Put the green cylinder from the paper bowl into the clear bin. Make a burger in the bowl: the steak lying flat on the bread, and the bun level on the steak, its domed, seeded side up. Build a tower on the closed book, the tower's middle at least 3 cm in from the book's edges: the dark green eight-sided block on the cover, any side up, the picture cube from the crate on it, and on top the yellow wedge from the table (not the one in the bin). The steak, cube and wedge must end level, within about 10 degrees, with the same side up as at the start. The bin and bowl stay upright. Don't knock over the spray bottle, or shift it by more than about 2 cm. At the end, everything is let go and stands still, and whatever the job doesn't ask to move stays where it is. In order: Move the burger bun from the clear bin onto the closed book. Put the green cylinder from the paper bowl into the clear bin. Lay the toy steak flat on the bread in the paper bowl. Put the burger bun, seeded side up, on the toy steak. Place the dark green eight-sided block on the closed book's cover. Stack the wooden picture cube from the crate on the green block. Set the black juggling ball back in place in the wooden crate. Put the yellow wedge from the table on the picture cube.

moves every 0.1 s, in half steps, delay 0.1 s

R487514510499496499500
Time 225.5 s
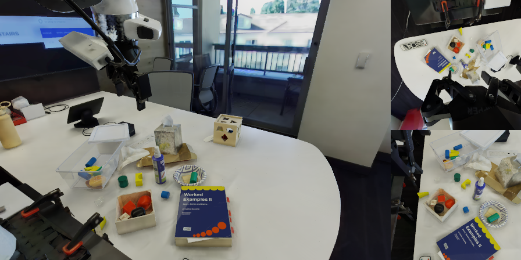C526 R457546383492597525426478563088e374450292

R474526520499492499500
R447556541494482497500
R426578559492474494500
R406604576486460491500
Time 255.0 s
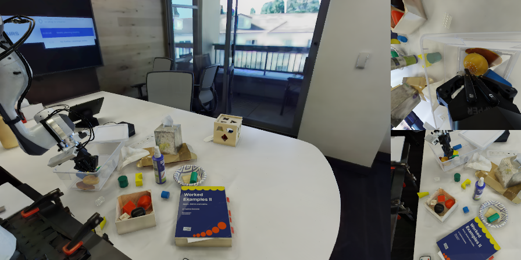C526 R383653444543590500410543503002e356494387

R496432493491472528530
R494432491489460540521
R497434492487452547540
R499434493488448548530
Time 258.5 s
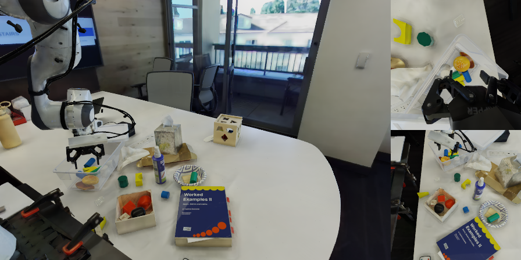C526 R378639438489599493414487451082e405481381

R482570507501532499500
R486572511503522497500
R490574516503514497500
R494566517504508499500
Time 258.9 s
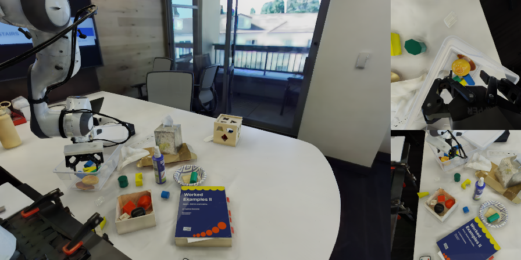C526 R376647436489599494409487460082e403486385

R496560518503506500500
R497554517503506500500
R497550517503504500500
R496548516
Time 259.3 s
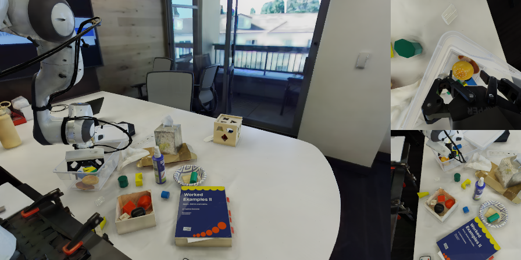C526 R376653437488599494409487462082e402491388

R493546516
R494538514
R496530516
R497522514
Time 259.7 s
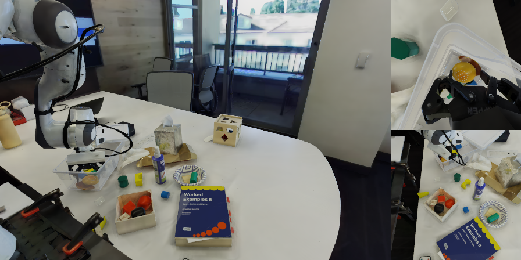C526 R376657437488599493409486462082e402494390

R497518514
R499516513
R497516511
R497516508
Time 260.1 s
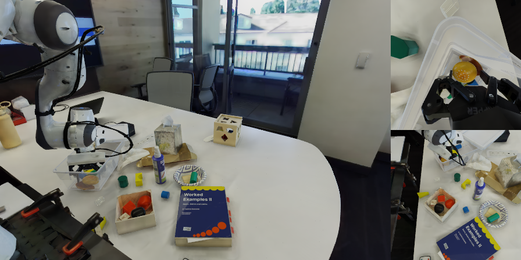C526 R376657438488599494409487462082e402495390

R497512506
R499508504
hold
hold
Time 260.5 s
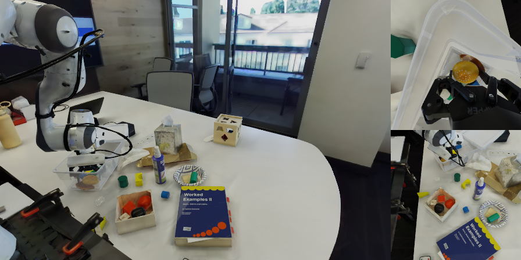C526 R375659439489599495408488463082e401497391

hold
R501496499
R500496497
R500496497
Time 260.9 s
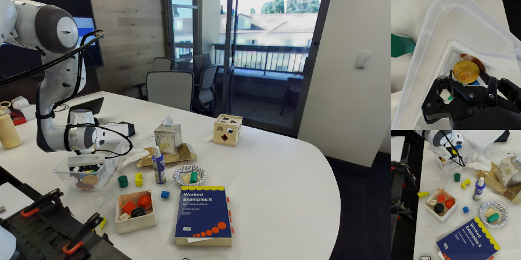C526 R375659439489599495408488462082e401497391

R500496497
R500496497
R500496497
R500496497
R503496494
R504496490
R504496490
R504496490
R501496490
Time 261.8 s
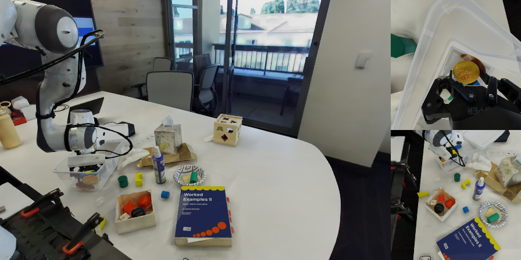C526 R376659439489599495408488462082e401497391

R501494490
R504494493500500500460
R507494496500500500460
R506494500500500500460
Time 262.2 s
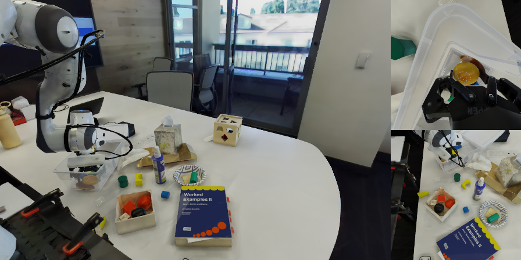C526 R376659438489599496408488462070e401497391

R506498500500500500460
R504502499500500500460
R501502499500500500460
hold
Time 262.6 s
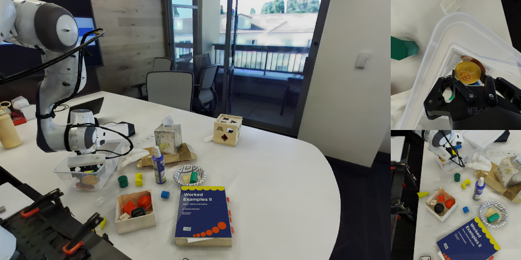C526 R377659438489599496408488463070e401496391

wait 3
R500488500
R500474500
R500458500
R500442500
R500418497
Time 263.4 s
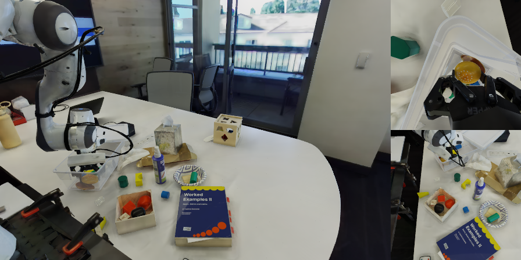C526 R377656439489599497408489462070e402493389

R499398493
R504366487
R511342483493502499490
R551342469493506496490
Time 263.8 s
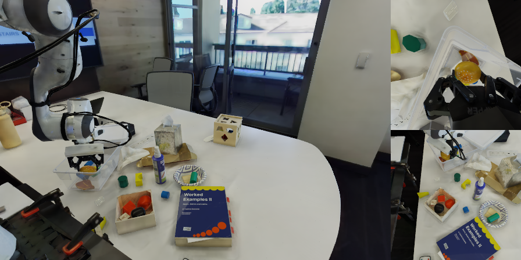C526 R377641441488599499408488463070e404483382

R586354457493506496490
R629394440494508494490
R653430433494508497490
R664464430494510497490
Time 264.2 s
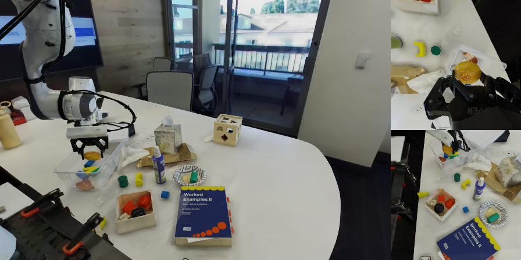C526 R394624436492600499405492469070e408469370

R663484434496510499490
R661498441496512499490
R660504448496512499490
R660506454499514499490
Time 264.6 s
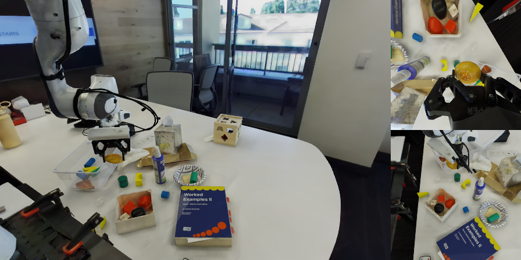C526 R418624428494600499403494476070e415466362

R661508461500514497490
R663512468500514497490
R666518474501514499490
R666526477501512499490
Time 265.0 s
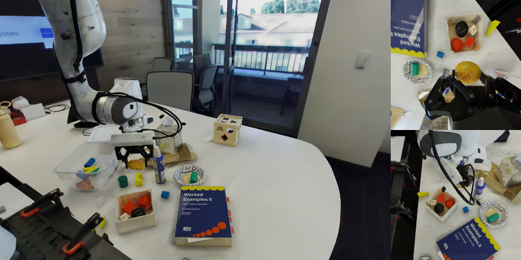C526 R447624417498600499401498486070e423468356

R668534477501512501490
R668542477501512501490
R670546478500510503490
R663554480500508503490
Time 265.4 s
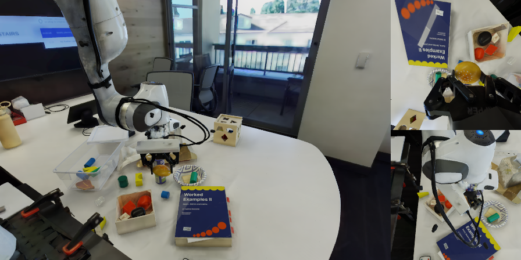C526 R470627411501600500400501494070e430471354

R653560484499508504490
R615574493499504504490
R581586505500502506490
R541588516499500507490
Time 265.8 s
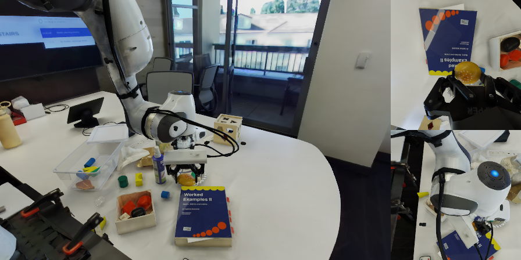C526 R493635405502600500400502499070e441481352

R518582521500498506490
R510570524500496506490
R508560523
R511552523
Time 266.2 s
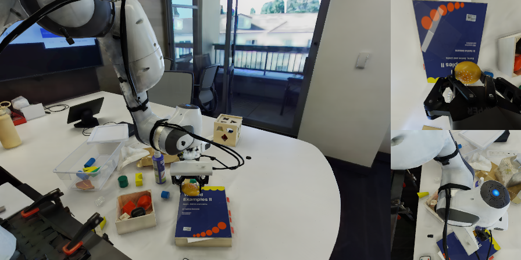C526 R494645405500600499400500500070e445489354

R511548520
R511536520
R510526518
R510518518
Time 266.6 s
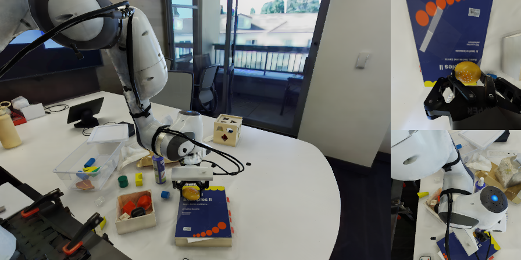C526 R494649405499600499400499500070e447493355

R510512518
R507510518
R506512517
R504512516
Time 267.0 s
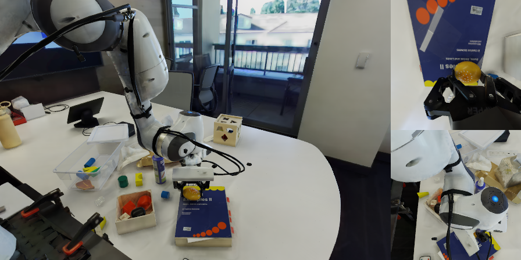C526 R495649406500600500400500499070e447494356

R501510510
R501506504
R500504500
R499504499500500500514
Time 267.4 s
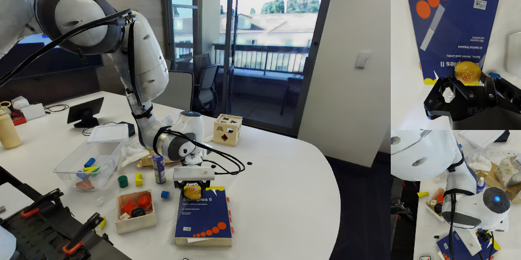C526 R495650408500600500400500498070e447495357

R499504499500502500512
R499504499500502500512
R499502499500502500507
hold
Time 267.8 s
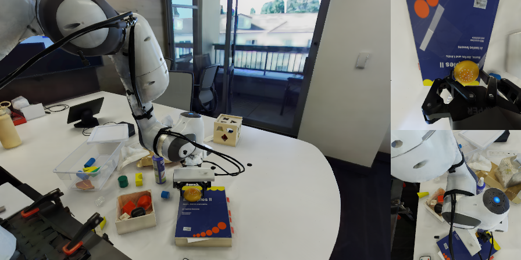C526 R495651407499600500400499498082e447495357

R501494501
R500494500
R500494500
R500494500
R500494500
R499494499
R499496499
R499496499
R499496499
R499496499
R499496499
R497496497
R497496497
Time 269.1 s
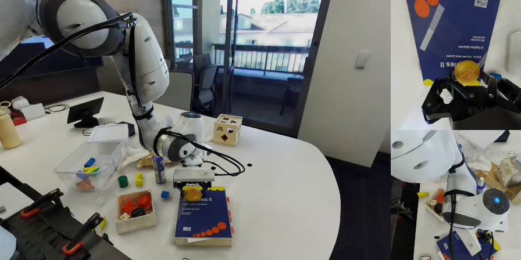C526 R495651408500600500400500499082e447496357

R497498497
R496498496
R496498496
R496500496
R497498497
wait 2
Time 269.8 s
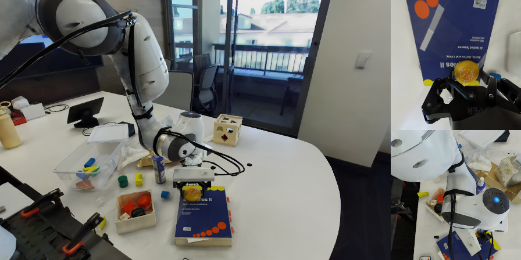C526 R495650407500600500400500499082e446495357

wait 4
R500484500
R500466500
R499442507503500500494
R496422513508502500494
R491422542524506499483
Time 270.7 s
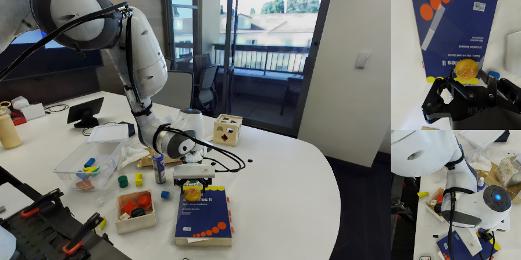C526 R496645409502600501400502499075e445491355

R487428566537510497488
R485454585548512495478
R487478592554512495487
R490502589548510495482
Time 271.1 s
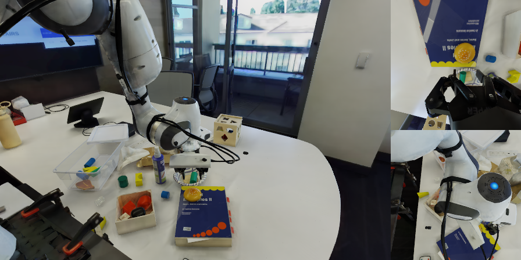C526 R494635420506598521400504507054e445487352

R495520586545508495491
R502530571533504496494
R505534557525502497500
R514526540517500497500
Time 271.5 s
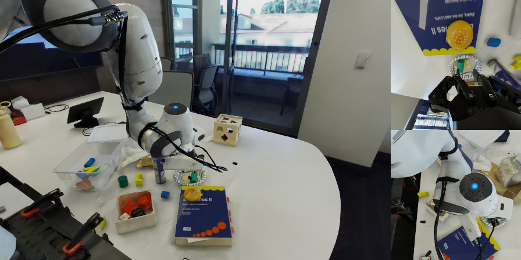C526 R491637430508593536401504512045e449491349

R521518530511500497500
R524510521508498497500
R521508518507498499500
R520506517507498499500
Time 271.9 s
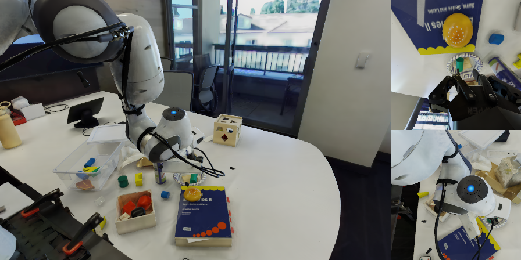C526 R491638431509592539401505513045e451495349

R518508516507498499500
R517510514
R511510509
R506506506
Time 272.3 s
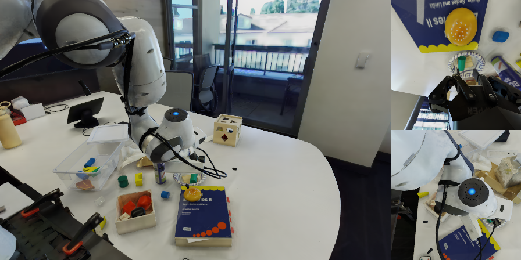C526 R494639433509591541401505512045e452496348

R501502504
hold
R497496500
R499496499
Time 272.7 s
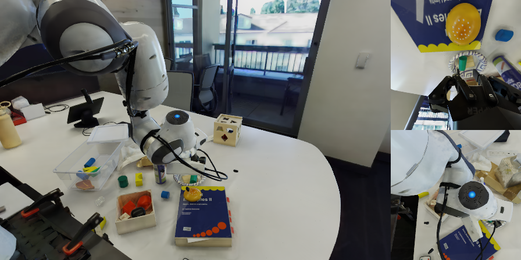C526 R494639434509590542401505512045e452498349

R497496497
R499498496
R499498496
R499498496
R499498496
R499498496
R500508506497500497500
R503520514496502496500
R507536527496504490500
R511548540496506487500
R510554538497506492500
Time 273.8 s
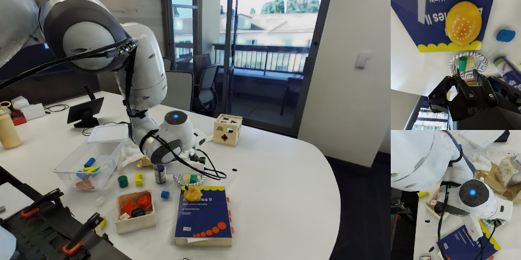C526 R494641434512591540401507512045e451499351

R507558530500506494500
R510554518500506497500
R514550509501506499500
R514546506501506499500
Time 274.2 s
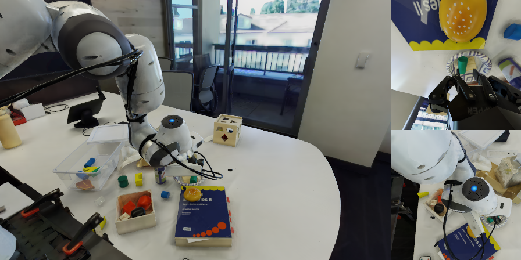C526 R493647438514591539401510512045e449504358

R513542507
R508540509
R507538510
R506530511
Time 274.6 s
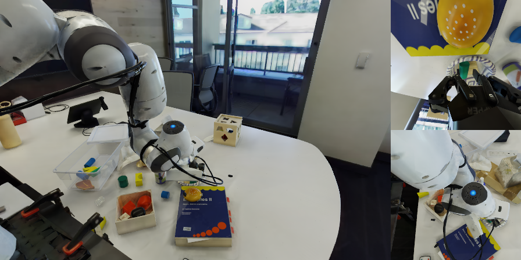C526 R494652437515591539401510514045e450508359

R506522511
R506516511
R506514509
R504512507
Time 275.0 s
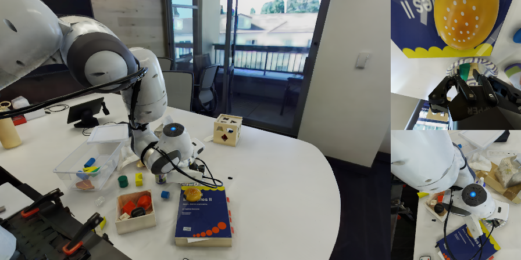C526 R495654438515591539402511514045e450510360

R501510504
R500506503
hold
hold
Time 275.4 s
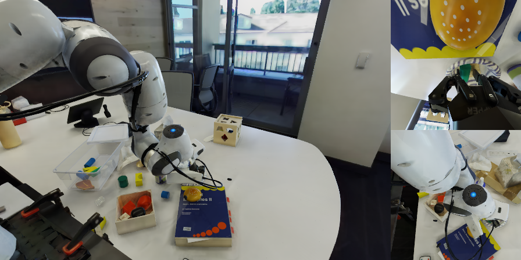C526 R495655439516591539402511515045e450512361

hold
hold
hold
hold
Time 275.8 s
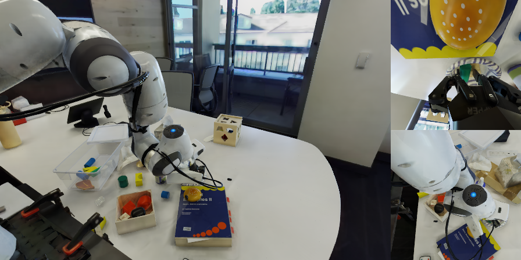C526 R495655439516591539402511515045e450512361

hold
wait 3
R500498497499500501460
R500498497499500501460
R499498499499500501460
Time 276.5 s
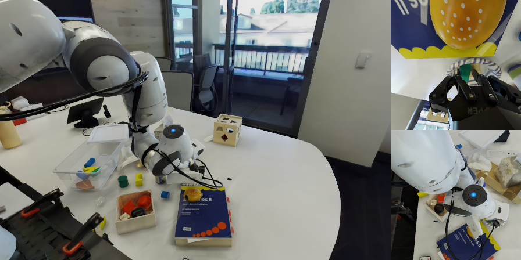C526 R495655439516591539402511515033e450512361

R499498499499500501467
R499498499499500501469
R499498499499500501469
R499498499499500501469
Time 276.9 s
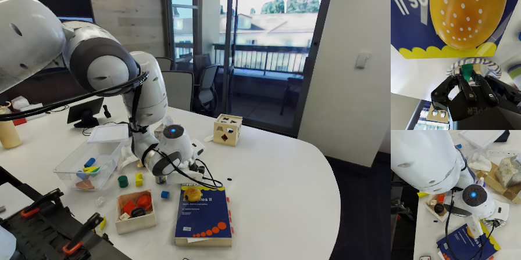C526 R495655439516591539402511515030e450512361

hold
hold
hold
hold
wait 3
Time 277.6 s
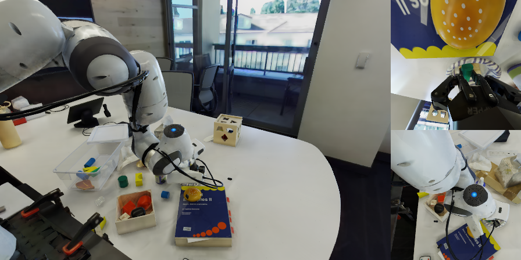C526 R495655439516591539402511515030e450511361

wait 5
R499484499
R499468499
R499440499
R494416497500498500490
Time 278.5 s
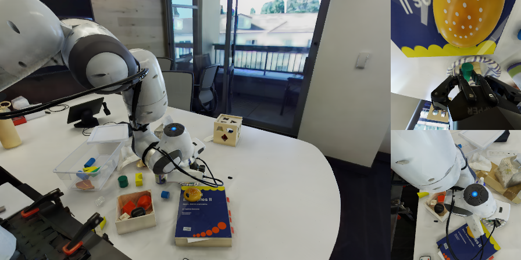C526 R496652439516591539402511515030e450508360

R482380499501494501490
R469352497500492503490
R445332498501490504490
R426324497499488504490
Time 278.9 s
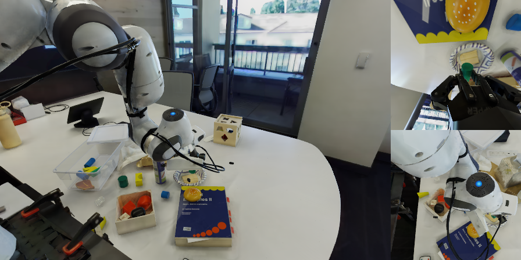C526 R495635441515590541401511513030e446495357

R401334497499486504490
R381346497499484504490
R360368501500484503490
R349388501500484503490
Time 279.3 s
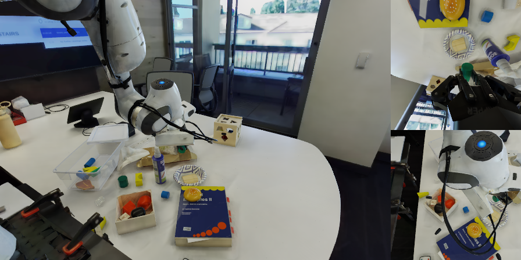C526 R482614444511590542401509506030e438478351

R337416503501484501490
R332438506501484501490
R330464511501484501490
R332480518503484500490
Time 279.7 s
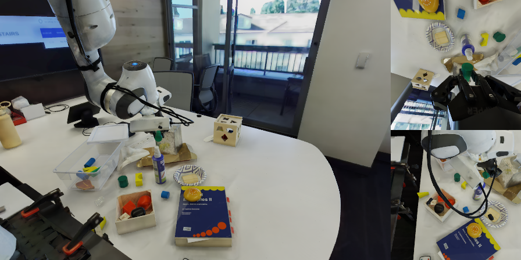C526 R453602446503591542400506495030e426466349

R333498525507486499490
R336510530510486499490
R341526530510486499490
R347538530510486499490
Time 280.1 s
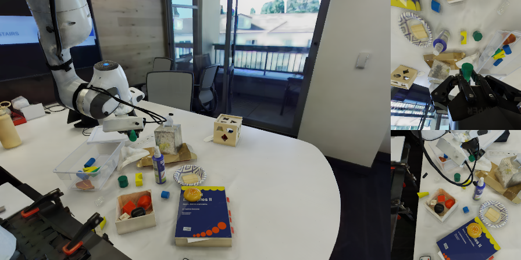C526 R426605448498591542401504486030e417464355

R351552535510488499490
R353564539508488500490
R356578542508488500490
R358588545508490500490
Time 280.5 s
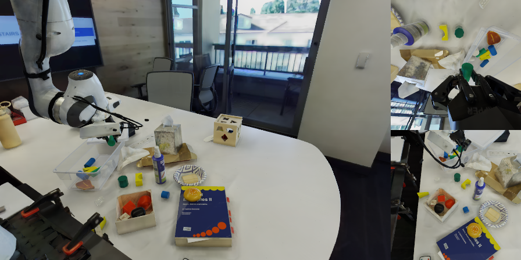C526 R401613450494591542403504477030e408467367

R365600552508492500490
R370608562511492500490
R399616574511494500490
R429620585510496499490
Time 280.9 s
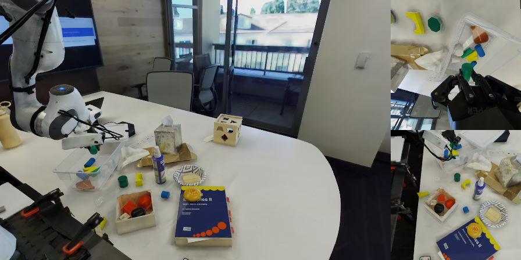C526 R382624452490590542404503472030e401476379

R466614588510500499490
R490604589508502497490
R501586581508502497490
R502572571508502497490
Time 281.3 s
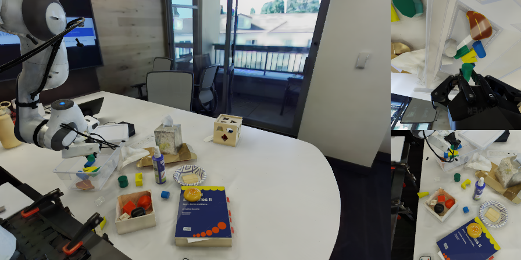C526 R374638460489590542404502470030e396490389

R501560561508500497490
R498554552507500496490
R498548547507498496490
R498546544507498496490
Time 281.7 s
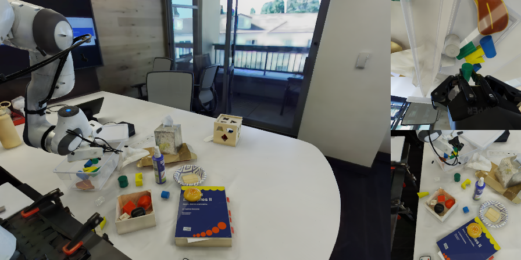C526 R374645465489590543404502472030e396498393

R498536535506498497490
R500528528504498496490
R503520523504498496490
R503516520504498496490
